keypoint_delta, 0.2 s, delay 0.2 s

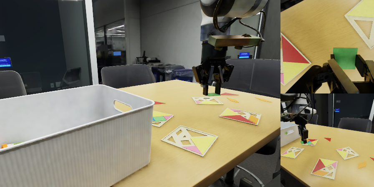R 245 145 554, 1 100 -5, -99 0 -14, 41. Camera 273, 0 26 97, 100 2 0

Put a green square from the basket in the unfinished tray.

R541504530456500506536500518
